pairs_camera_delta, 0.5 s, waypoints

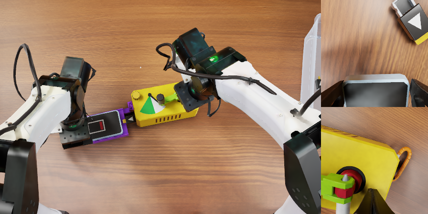R 77 -26 880, -12 16 98, 88 -44 18, 0. L -212 60 900, -13 35 93, -24 -92 31, 63. Camera 906, 1 -31 -95

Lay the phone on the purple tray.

R: position x=+10 y=+21 z=+19 rotation rx=-3.9 ry=+3.3 rz=-0.9 | L: position x=+6 y=-2 z=+1 rotation rx=+0.4 ry=+0.2 rz=+0.1 grip=-41
